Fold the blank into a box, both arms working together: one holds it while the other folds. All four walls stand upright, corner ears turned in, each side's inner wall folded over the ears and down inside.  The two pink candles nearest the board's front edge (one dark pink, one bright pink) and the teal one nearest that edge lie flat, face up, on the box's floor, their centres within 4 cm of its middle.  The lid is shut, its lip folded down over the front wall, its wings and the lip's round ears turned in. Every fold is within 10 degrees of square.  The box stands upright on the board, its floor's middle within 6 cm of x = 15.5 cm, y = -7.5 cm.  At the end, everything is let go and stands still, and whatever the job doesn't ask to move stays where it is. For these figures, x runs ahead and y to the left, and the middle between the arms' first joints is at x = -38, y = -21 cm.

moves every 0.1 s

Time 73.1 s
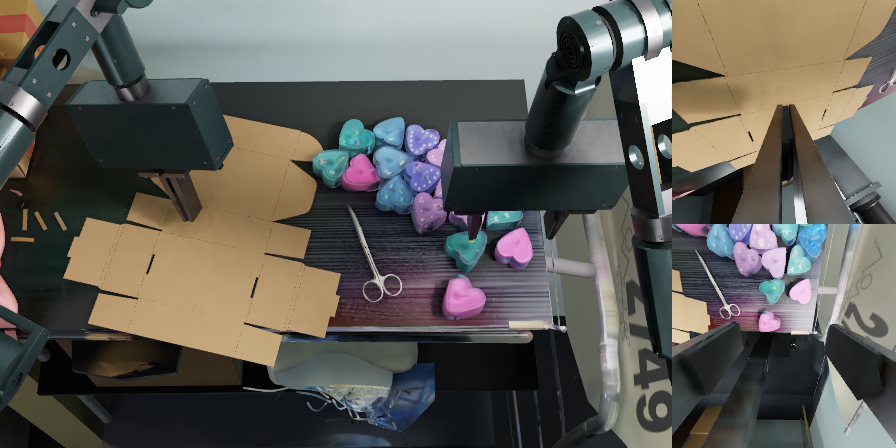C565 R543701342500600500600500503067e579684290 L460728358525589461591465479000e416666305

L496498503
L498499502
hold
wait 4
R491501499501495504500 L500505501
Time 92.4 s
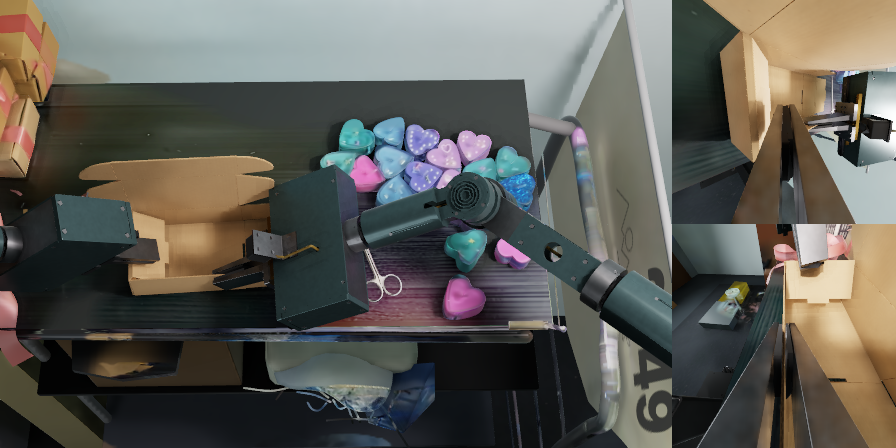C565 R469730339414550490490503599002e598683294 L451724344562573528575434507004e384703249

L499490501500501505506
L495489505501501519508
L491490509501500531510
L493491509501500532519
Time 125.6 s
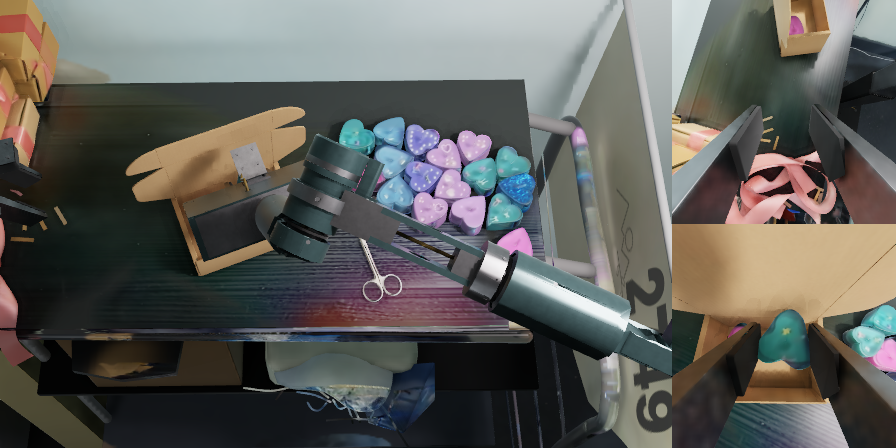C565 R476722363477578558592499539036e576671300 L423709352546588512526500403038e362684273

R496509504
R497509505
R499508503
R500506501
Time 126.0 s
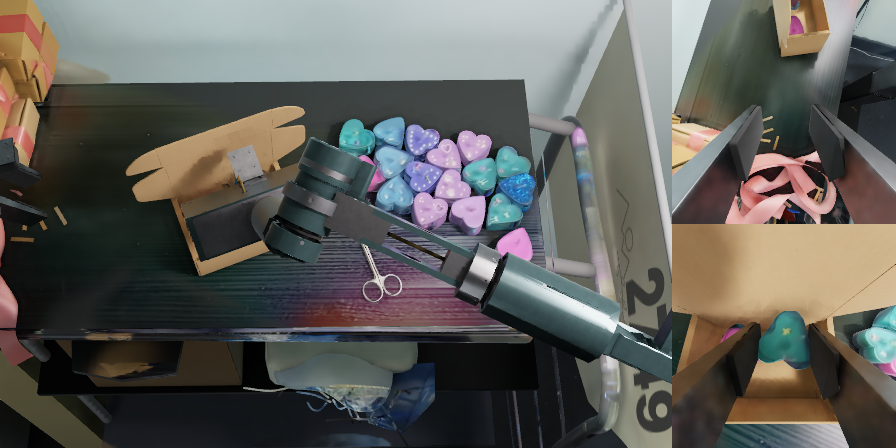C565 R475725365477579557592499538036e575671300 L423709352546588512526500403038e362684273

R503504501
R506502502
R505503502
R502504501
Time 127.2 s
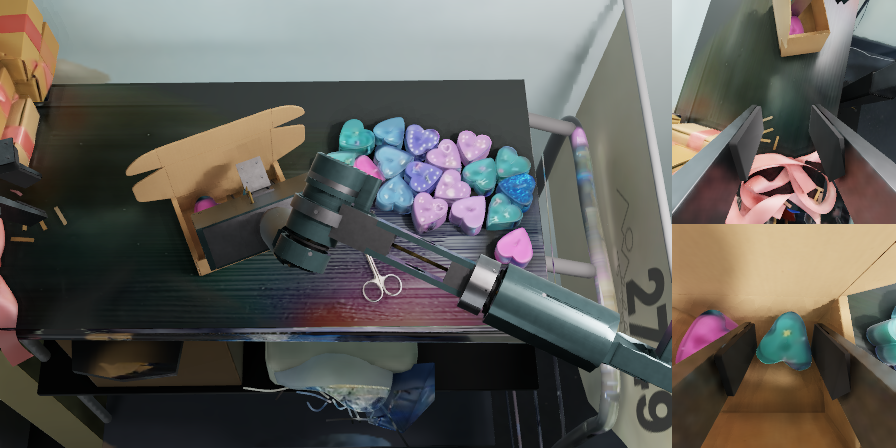C565 R477733365477579557592499539045e575673298 L423709352546588512526500403038e362684273

Re499495504
hold
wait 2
R500497500
R500493500
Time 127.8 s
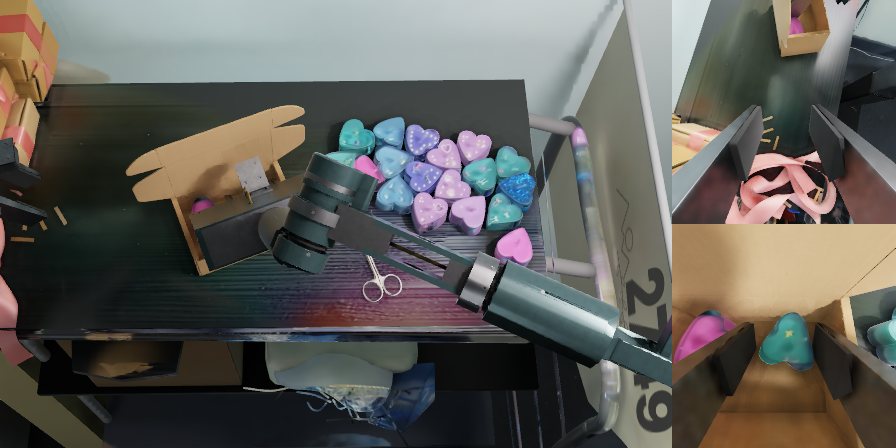C565 R476732365477578558592499539045e575672299 L423709352546588512526500403038e362684273

R500486500
R500480500
R501473500
R503469499
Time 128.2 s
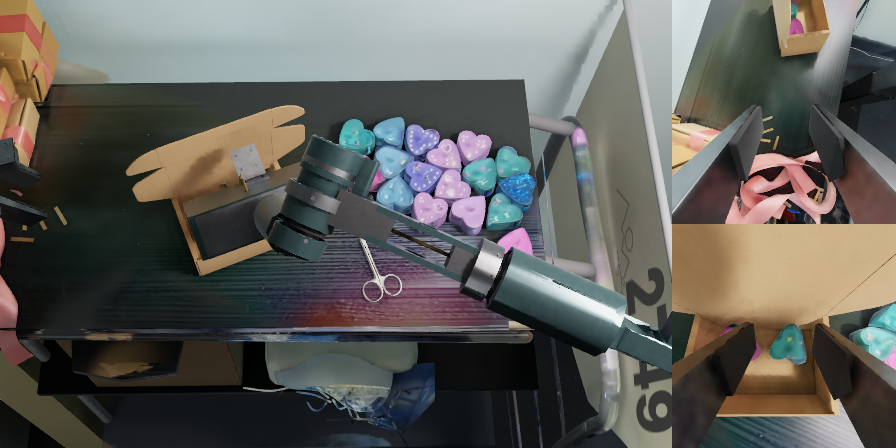C565 R476722364477579557592499538045e577670302 L423709352546588512526500403038e362684273

R517472493
R531476486
R545483481499502500500
R552487478
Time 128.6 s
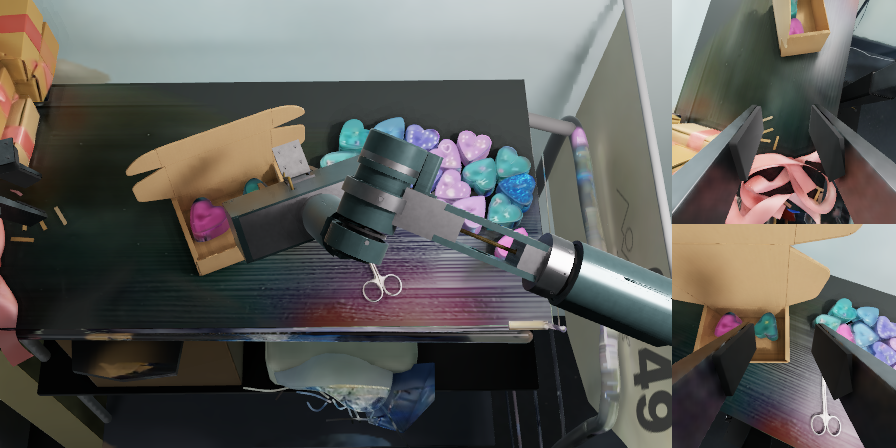C565 R491712358477579557593500538045e589671304 L423709352546588512526500403038e362684273

R558495482494510500500
R560501486490518500500e526514490
R560505490487524501509e517516487
R559508491484527502509
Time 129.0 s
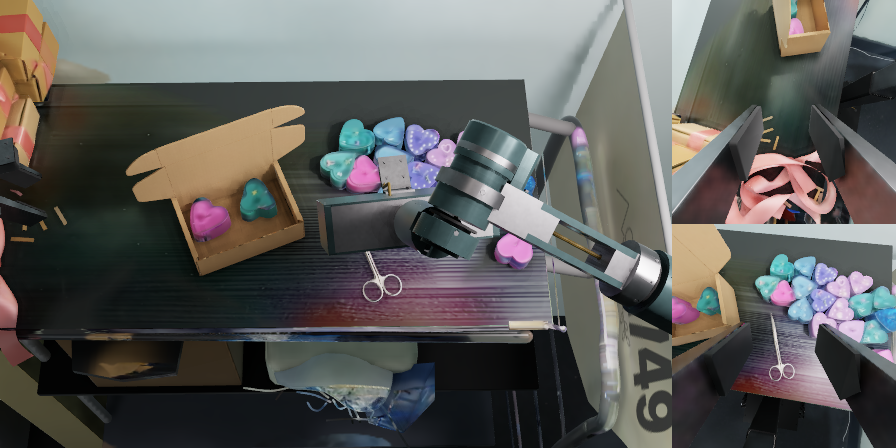C565 R516713352492588547599504509053e601675301 L423709352546588512526500403038e362684273

R560507493484527501509
R560506493484527501506
R557508493485527501507
R554510494486525501505e513512488
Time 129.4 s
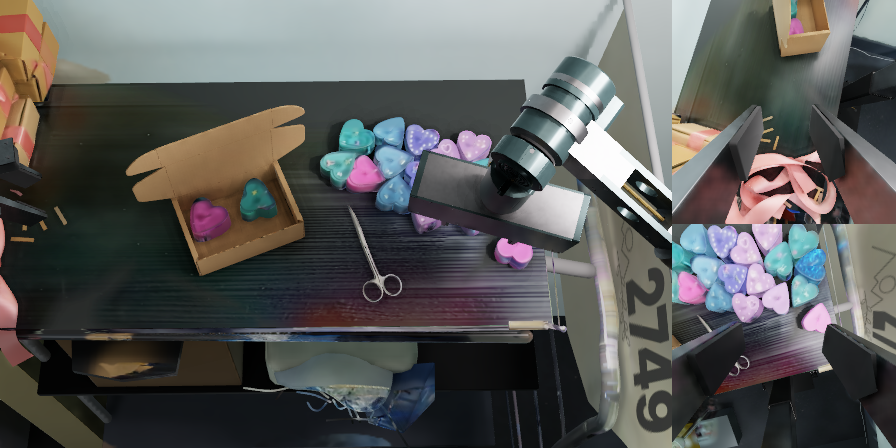C565 R541716349506596526595502469064e608678299 L423709352546588512526500403038e362684273

R535515497491516501500e508512487
R520521499495509501500
R510517499498504500500
R503513500
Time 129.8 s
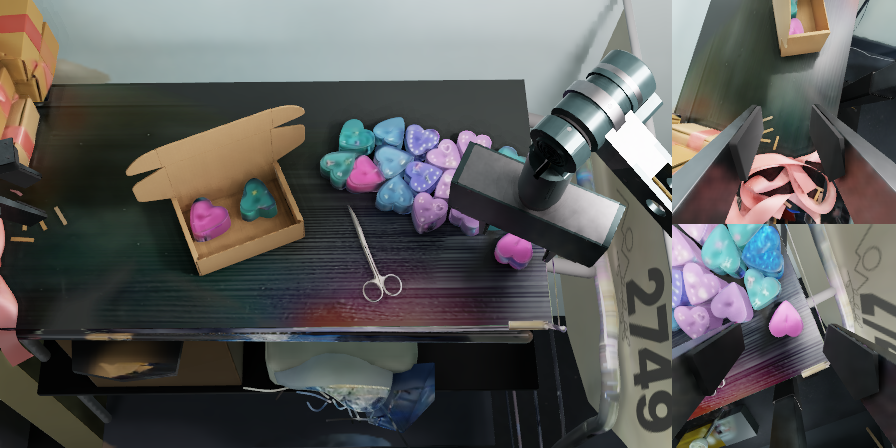C565 R549723349508598518590500457065e611682295 L423709352546588512526500403038e362684273

R501507500
R500502500
hold
hold
R501504501500500500495
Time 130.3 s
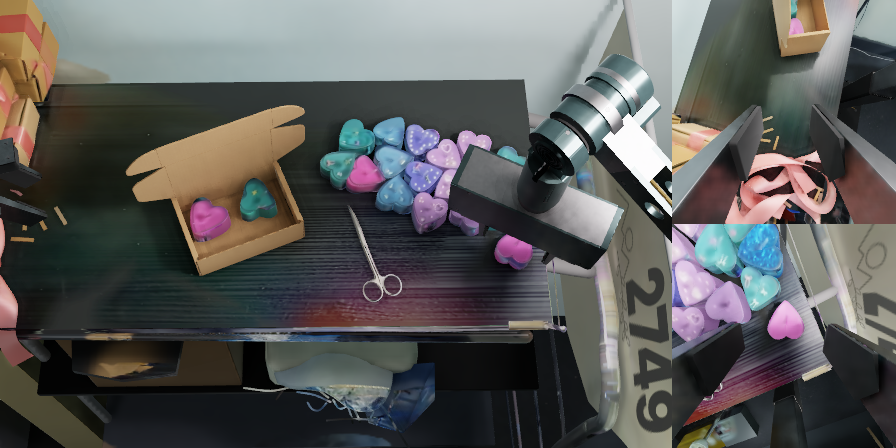C565 R549724349508598518590500457064e611682294 L423709352546588512526500403038e362684273

R502508502500501500495
R503512502499501500492
R503516502499500500492
R501517502500500500494
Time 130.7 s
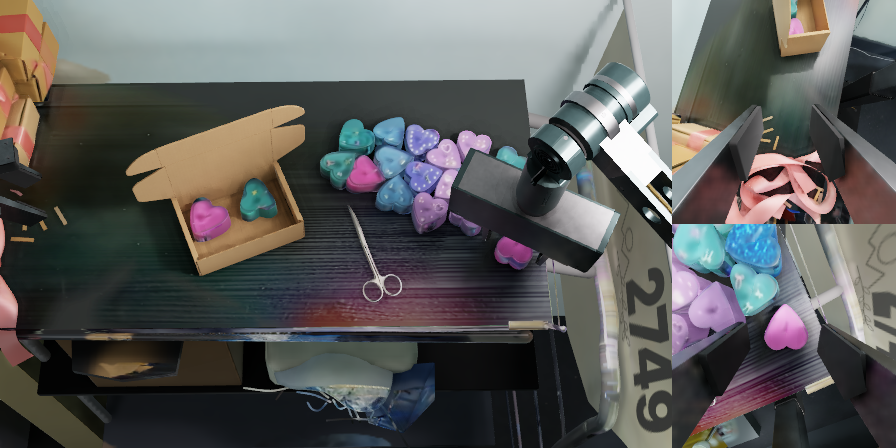C565 R550730350508598517589500455054e611683293 L423709352546588512526500403038e362684273

R501517501
R501512500
R501509500
R500504500500500500495
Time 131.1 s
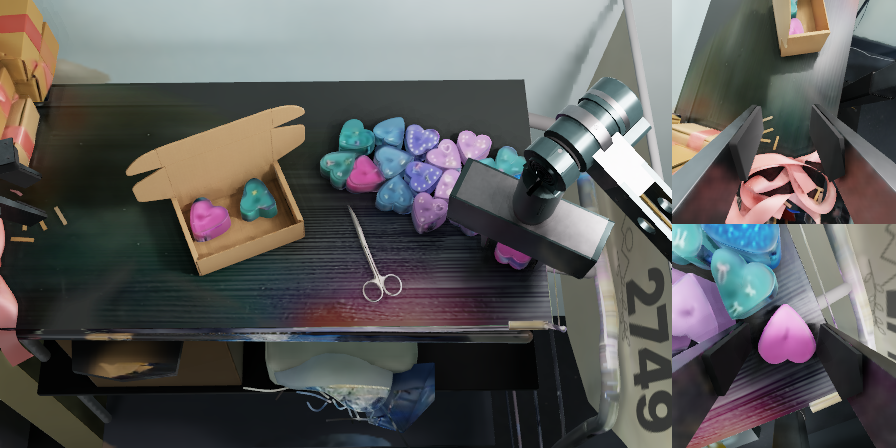C565 R550734351508598517589500455052e612685291 L423709352546588512526500403038e362684273

R500501499500500500495
R500500500500500500492
R500500500500500500492
R500500500500500500492
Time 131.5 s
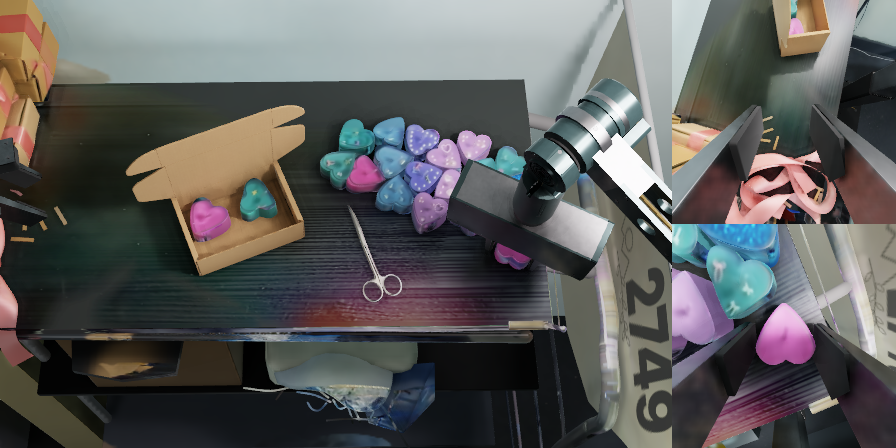C565 R550735351508598517589500455042e612685291 L423709352546588512526500403038e362684273

R500500500500500500492
R500500500500500500492
R500500500500500500492
R500500500500500500492
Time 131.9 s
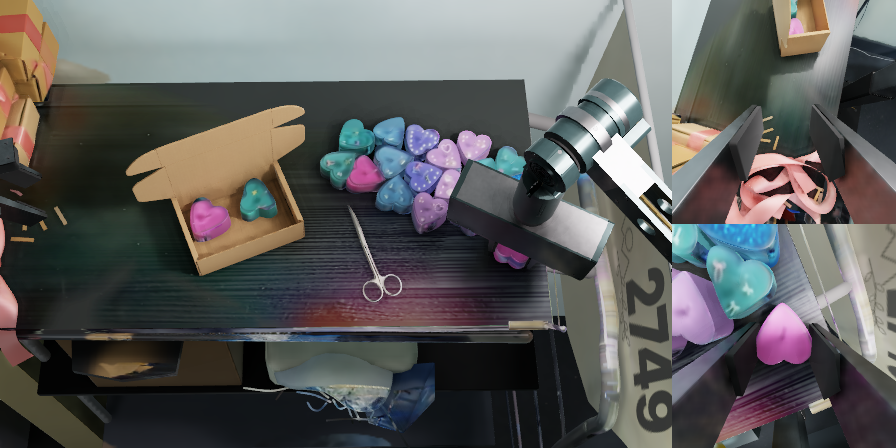C565 R550735351508598517589500455036e612685291 L423709352546588512526500403038e362684273

R500500500500500500495
R500500500500500500495
R500495500500500500506
R499490500
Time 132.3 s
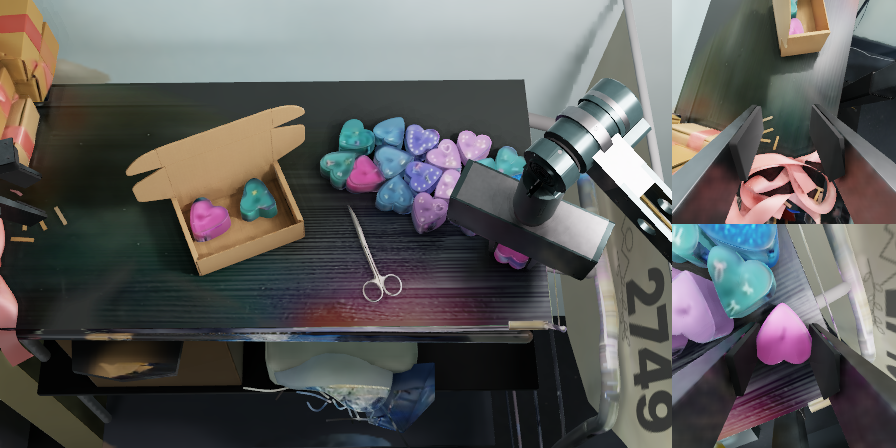C565 R550734350509598517589500455036e612684292 L423709352546588512526500403038e362684273

R499481500
R499474500
R485474502500494501500
R472477503500488501500
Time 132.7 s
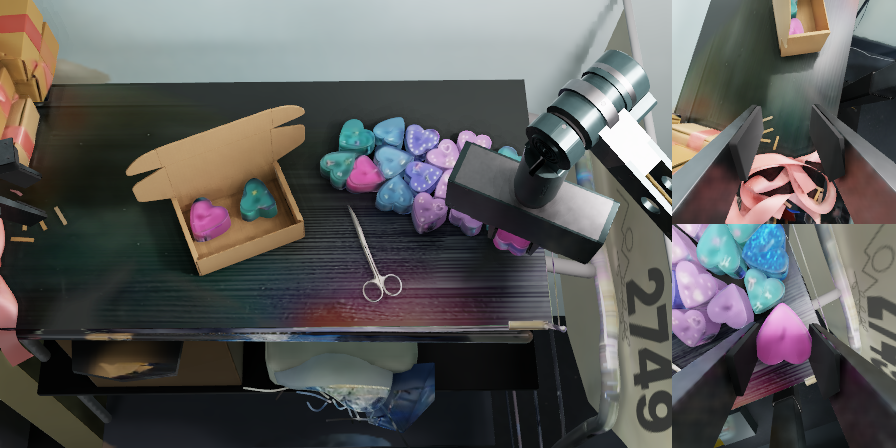C565 R547724351507598517592500460036e609681295 L423709352546588512526500403038e362684273

R455480504501481502500e472493511
R444483505501476503500e466492511
R440485504500476504500
R439485505500476504500
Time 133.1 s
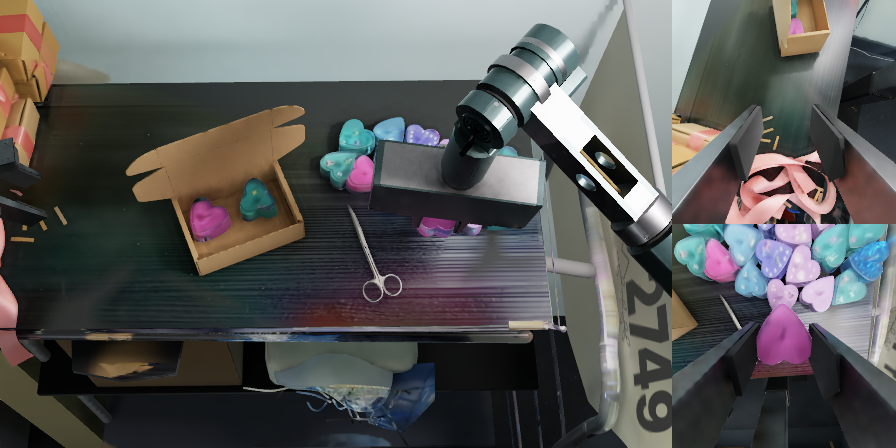C565 R524717352497598518600505494036e595677300 L423709352546588512526500403038e362684273

R439490505500479503500
R438496505500482502500
R437499504500484502500
R438501504500485502500
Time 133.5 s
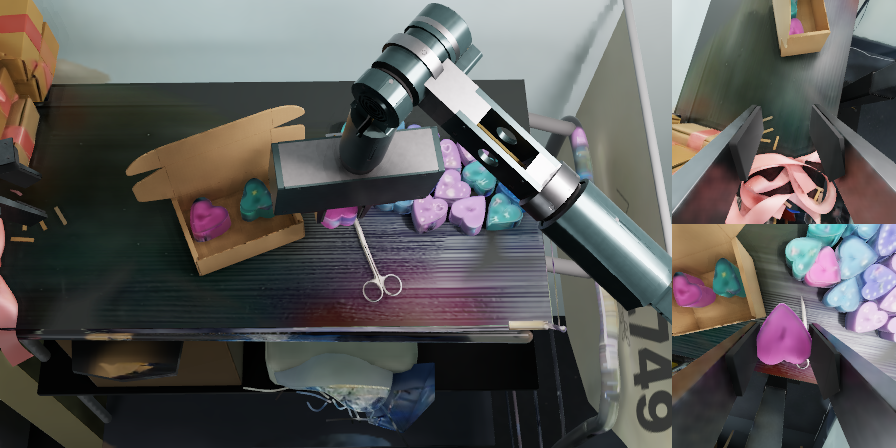C565 R498716354488598516598508521036e578669303 L423709352546588512526500403038e362684273

R439502503500486502500
R441501503500486502500
R456506502500490501500
R471509501500494500500
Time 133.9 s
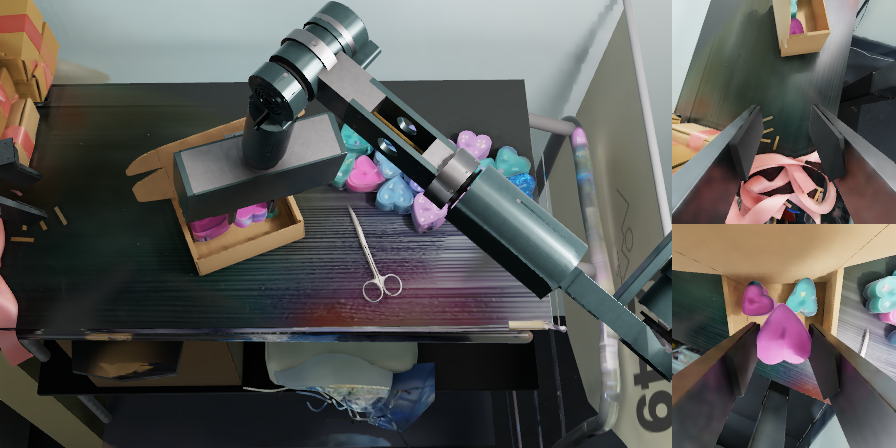C565 R476719355483598514592510537036e562660302 L423709352546588512526500403038e362684273

R486510499500497500500
R496508499
R500505500
Re502496503
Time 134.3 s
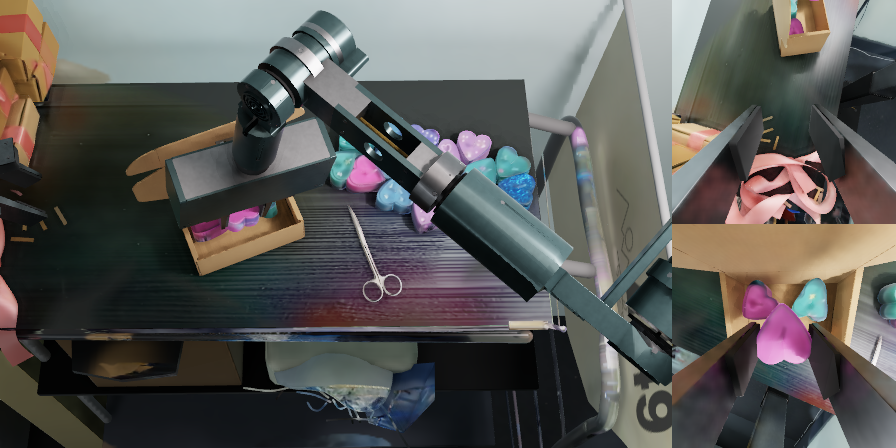C565 R474721355483598514592510539036e559659301 L423709352546588512526500403038e362684273

Re503496504
hold
hold
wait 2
R500504500500499500500
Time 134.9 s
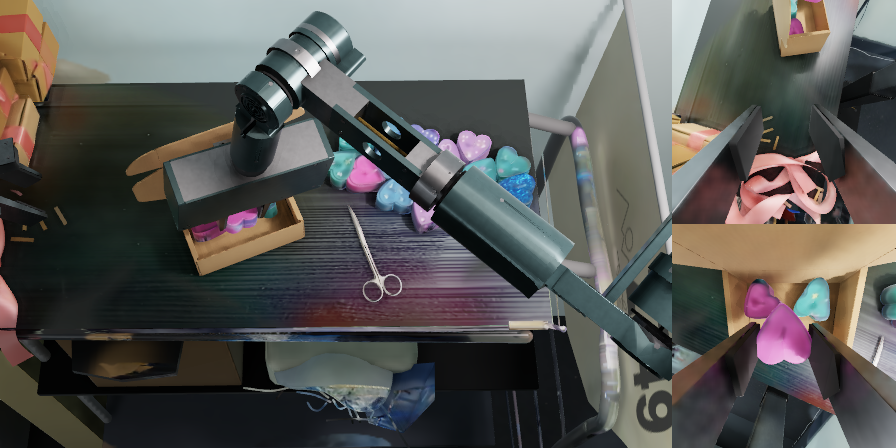C565 R474721355483598514591510539036e560658302 L423709352546588512526500403038e362684273

R500509500
R501510497
R503510494
R502510496
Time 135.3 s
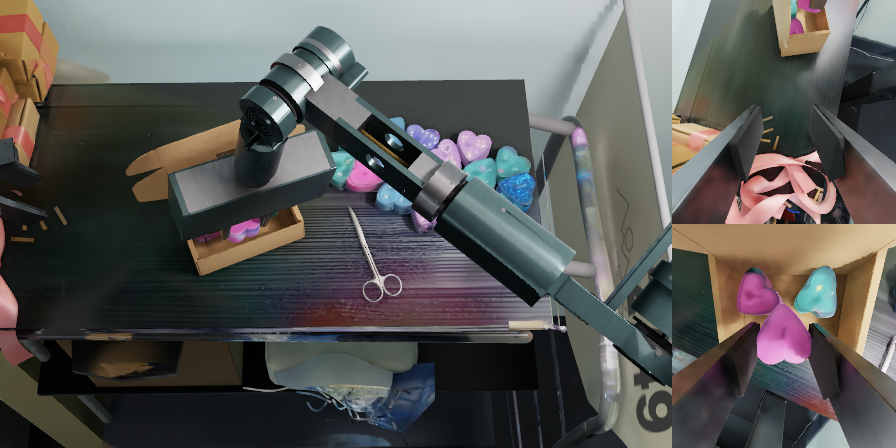C565 R475725354483598514591510540036e561660301 L423709352546588512526500403038e362684273

R501511499
R500511499e502497502
R500512499e502497503
R501511502
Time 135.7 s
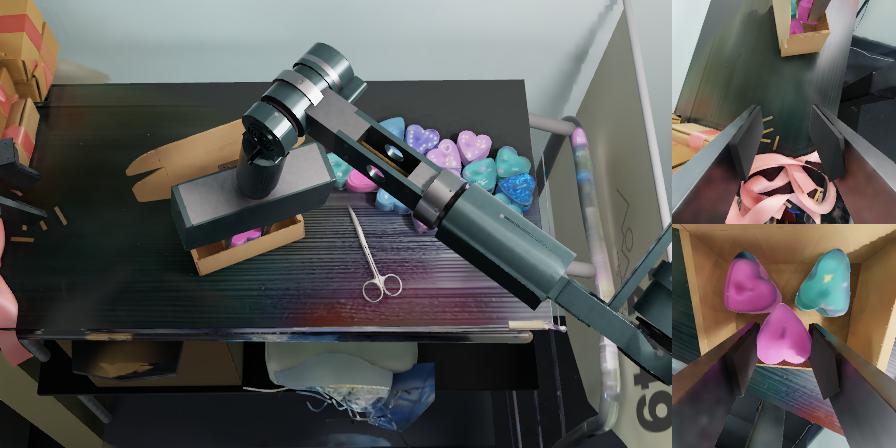C565 R475730353483598514591510540036e561660301 L423709352546588512526500403038e362684273

R501510501
R500507499
R500504499
R500502500500499500514
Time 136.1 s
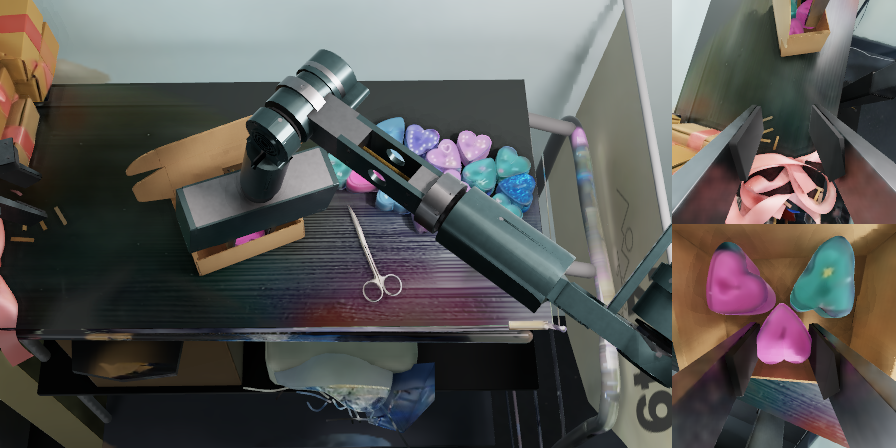C565 R475733354483598514591510539040e561661301 L423709352546588512526500403038e362684273

R500500500500499500509
hold
hold
hold
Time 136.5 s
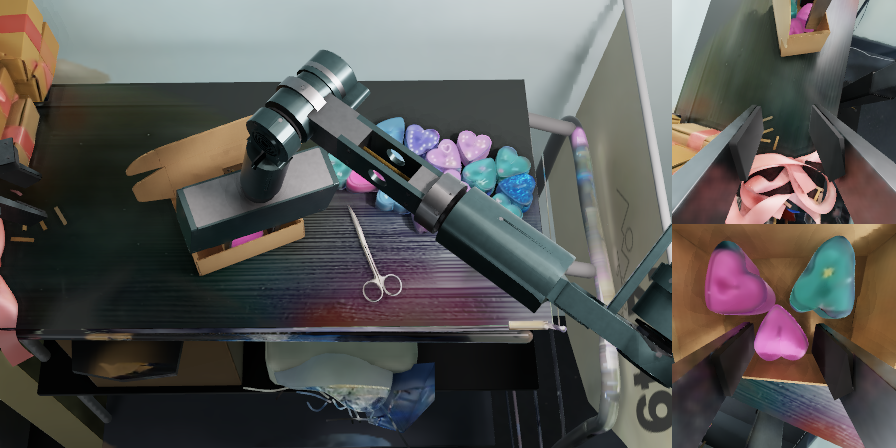C565 R475733354483598514591510540046e561661301 L423709352546588512526500403038e362684273

hold
R500496500
R501493500
R501485501
R501477501
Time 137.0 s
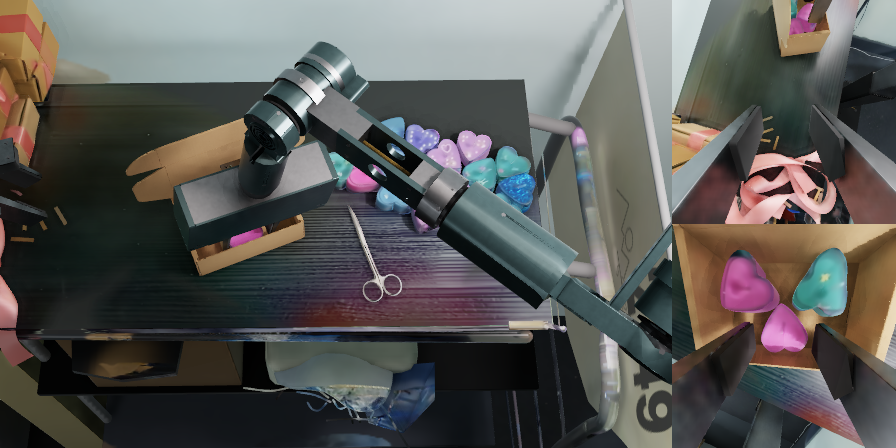C565 R475728353483598514591510541046e563660302 L423709352546588512526500403038e362684273

R504471503501498500500
R507468504501496501500
R523472510503484502500
R538478515505473502500
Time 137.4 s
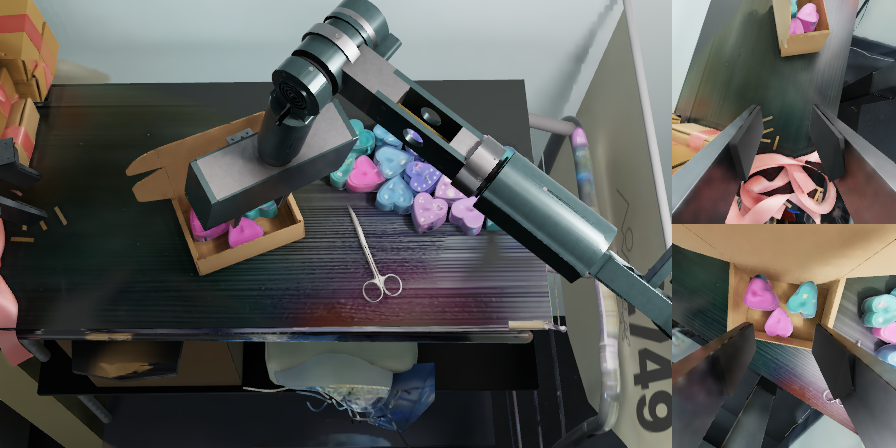C565 R481716356478597513582511557046e571659307 L423709352546588512526500403038e362684273

R549483521507467503500 L506500500
R550486523508463504500 L512500501501499500500
R539491524508463505500 L521500503503497501500
R525493524507463506500 L530501503504496501500
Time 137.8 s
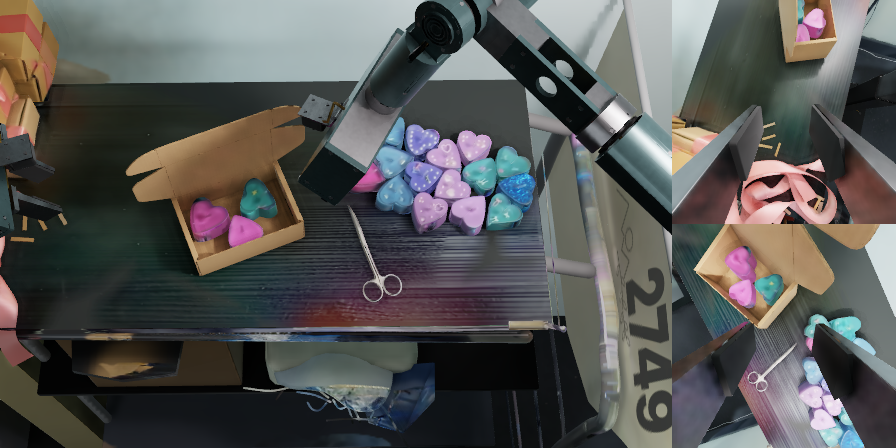C565 R498711365466594507537507593046e590659312 L428709354544588516530503405038e365685274

R514494523507462506500 L534501502503497501500
R509495523507462506500 L533501503503497501500
R507495522507463507500 L525500503503498500500
R505495522507464507500 L518500501
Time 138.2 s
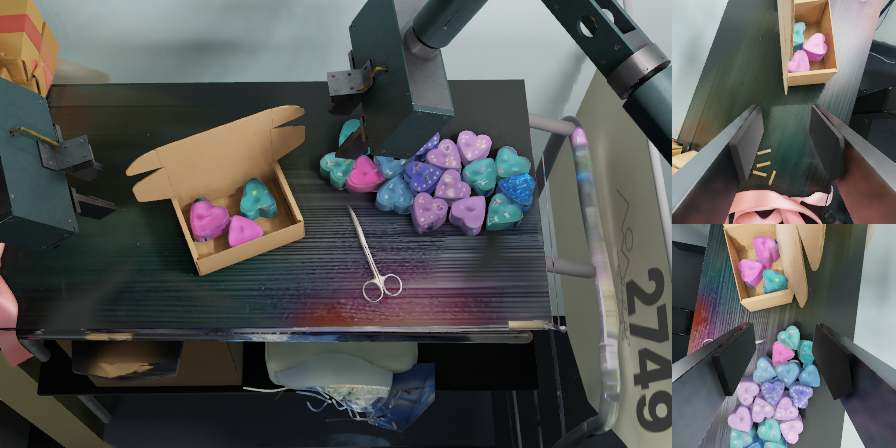C565 R502709375456590493478497598046e589652315 L440710355542588521533507406038e371688276

R495497517505475505500 L509500500
R487499512502484503500 L503500500
R485501506501492501500
R485500502 Le505503499
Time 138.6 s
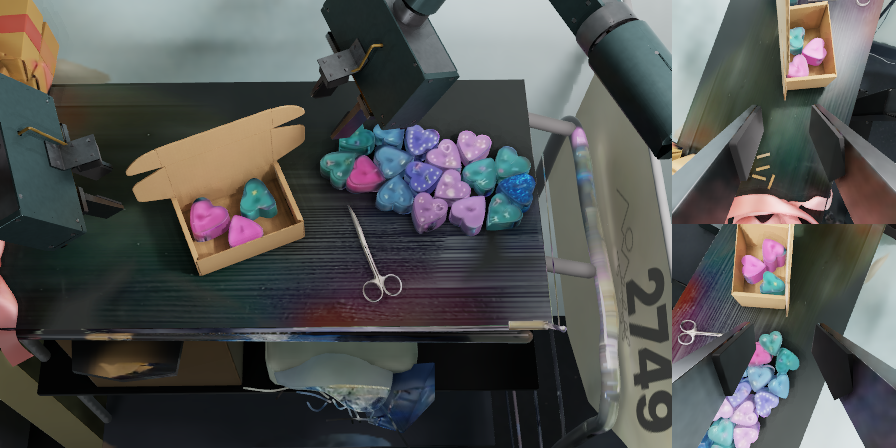C565 R498710379455588487459493591046e576641317 L442710355542588521533507406038e372688276

R492500501 Le505503499
R497499500
hold
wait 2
R496501498500501500495 L504501501500498501500
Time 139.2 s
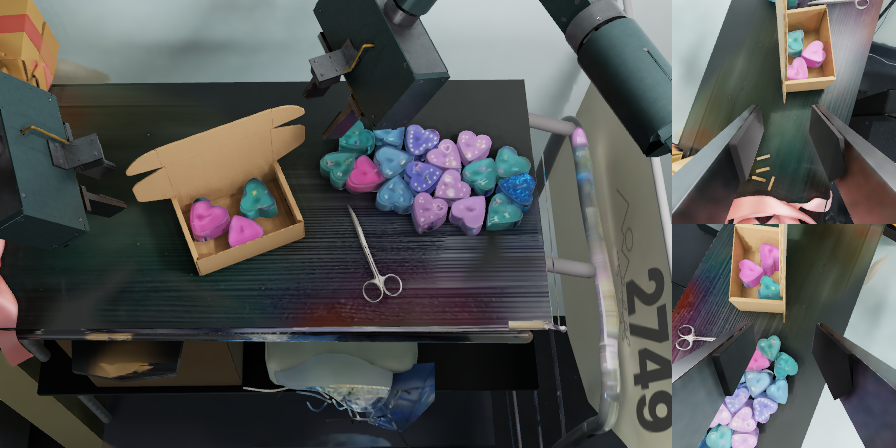C565 R496709379455588487459493591045e574639316 L442710356542588522534507406038e374688276

R492502496499501500495 L509502502500497500500
R486504493499502500492 L516503504499497499495
R481504492499503500492 L519505507498496499495
R483505492499502500492 L519504506499498499492
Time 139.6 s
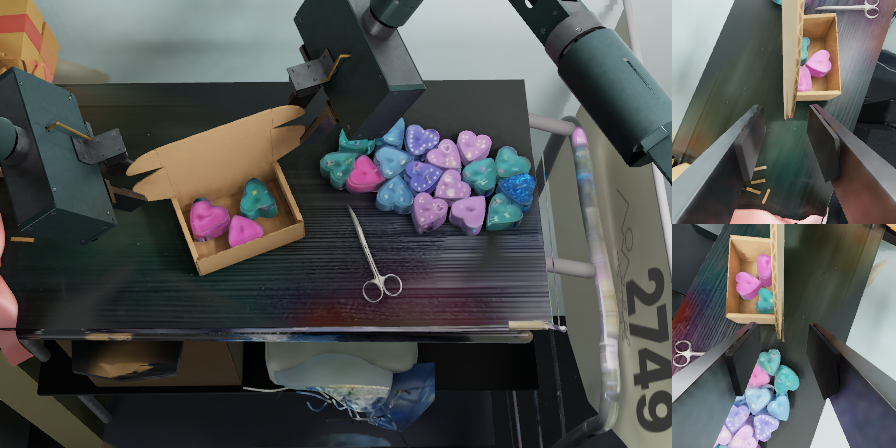C565 R490711376454588487462493592035e571640315 L448711358542588523539506408032e378689278

R485504493499501500492 L516503505500499500492
R491502496500500500492 L509502503500500500492
R496501498500499500492 L504500501500500500492
R499500500500500500492 L502500500500491500492
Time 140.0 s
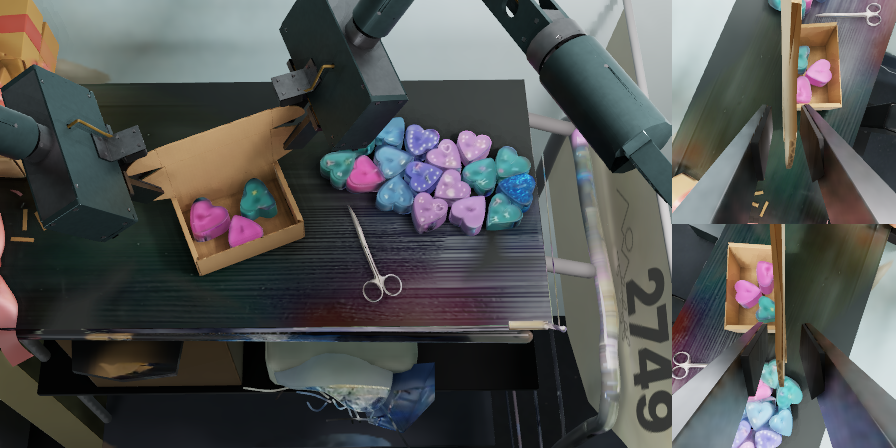C565 R487712375455588487462494592024e568639314 L451712359540588524542506409021e382690278

R500499500500500500492 L501500498500483499492
R500500500500500500492 L504501495500471497492
R500500500500500500492 L506501493500460496493
R500500500500500500493 L510501491500457496494
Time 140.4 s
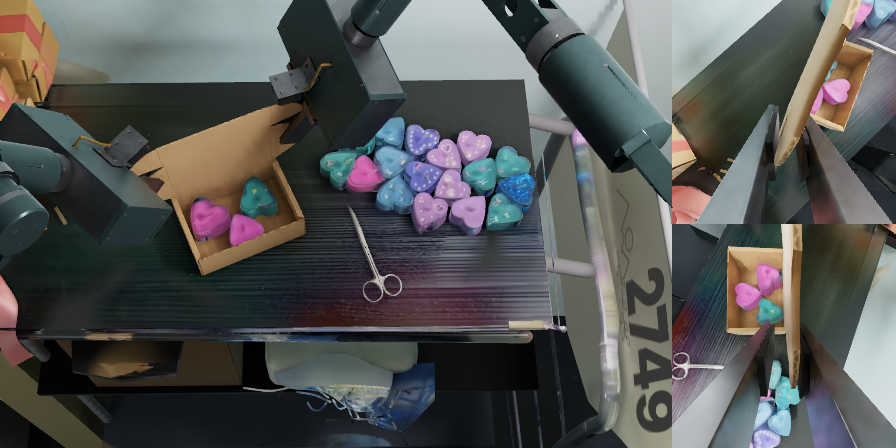C565 R486711375454588487462494592013e568639314 L451712358526587542581504441009e392697271

R500500500500500500494 L511501492500456496496
L512500494500457495500
L513499495500457495500
L512500497500456495500
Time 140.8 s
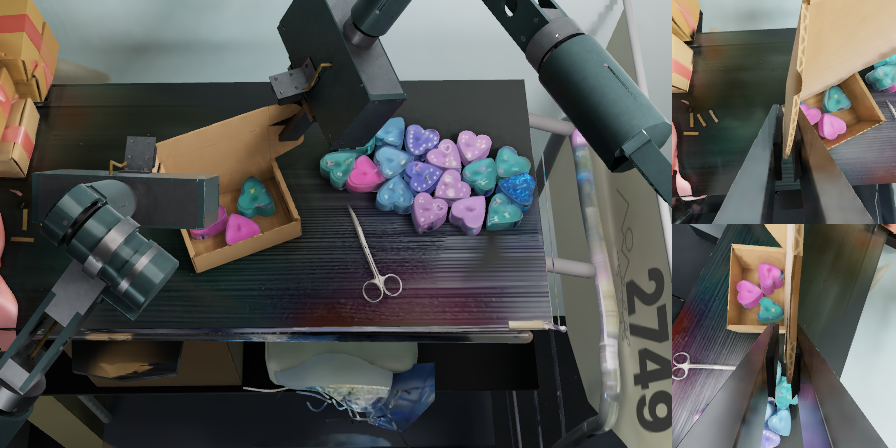C565 R486711375454588487462494592007e568639314 L455712357498585552600499505005e413700266

L512499499501457495500e541490509
L510499500501468497495e521489517
L506497503501480499495
L502498502500490499500
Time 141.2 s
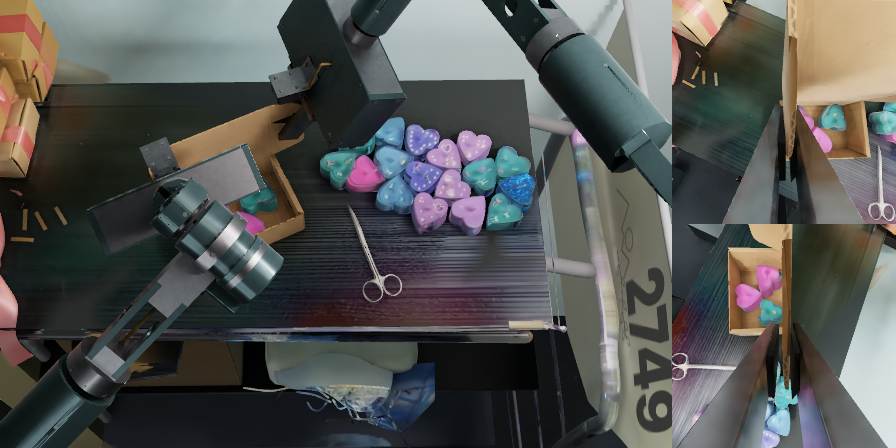C565 R486711375454588488463494593007e568639314 L459712356481586548590496544002e424697270

L501498500500496499500e490496513
L500498500501499500512e481496516
L498498502501499500512
L500499501500500500518
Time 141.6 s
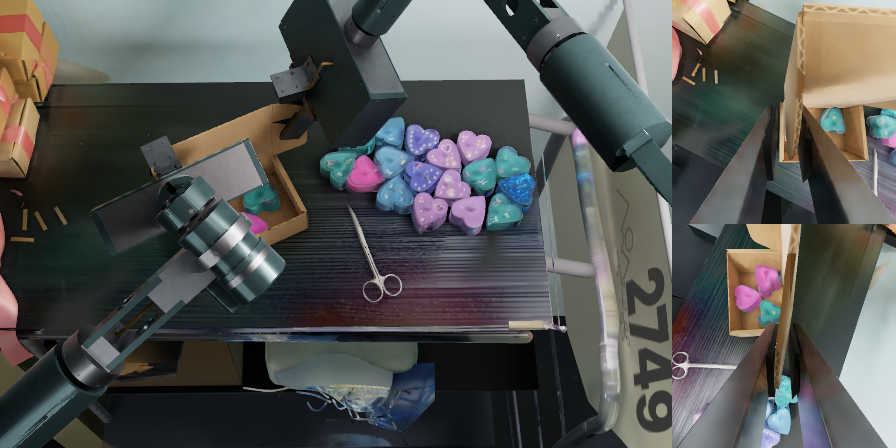C565 R487711375454588488463494593007e568639314 L458711357480586548588495547018e421696273

L500500500500500500513e489497510
L502499494498501501500e487495513
L503496489497502502500
L508495480493504500500
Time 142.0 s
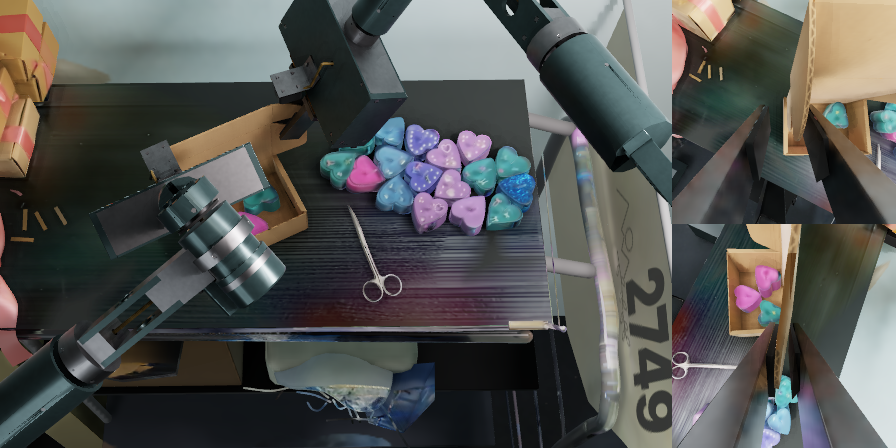C565 R487711375454588488463494593007e568639314 L459711353480587544589498546026e419695276

L511494473489506499500
L505495473486507494500e496495509
L499496476484507490500e488496510
L480499487486503484495
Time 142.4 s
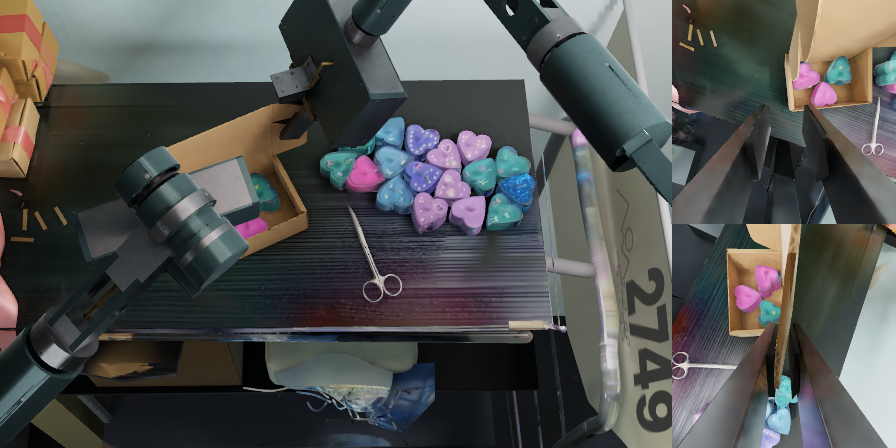C565 R487711375454588488463494593007e568639314 L461709343495596527593495536025e418694277

L468504495487500478495
L465505513492499480492
L468502533499499483492e461499506
L472501543502500484492e460494512
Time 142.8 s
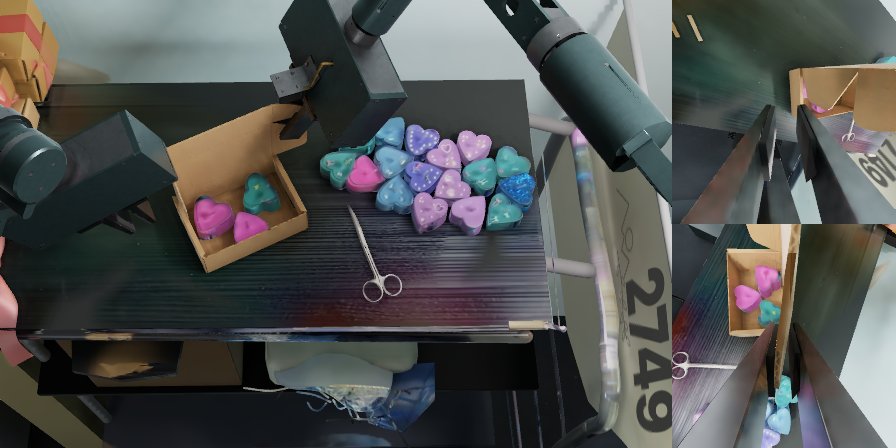C565 R487711375454588488463494593007e568639314 L448711351524595519588470537015e409696275

L473500548503500486493
L498500539502500491495
L518500530501499495495
L534499520500500497495
